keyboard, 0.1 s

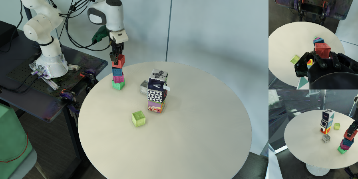R -97 912 1143, 0 100 1, 32 -1 95, 51. Camera 1115, -1 71 71, 100 1 0

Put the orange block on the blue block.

> x40
